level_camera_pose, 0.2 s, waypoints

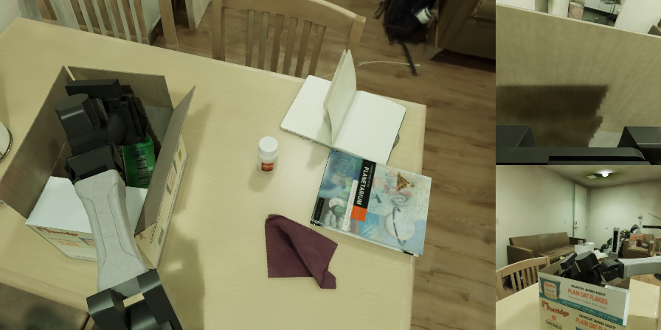R -241 664 513, 16 37 91, 98 -16 -11, 27. Camera 814, 0 85 52, 100 0 0
R440666378516537591598484489027

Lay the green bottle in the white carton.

R440665378517537591598483488000
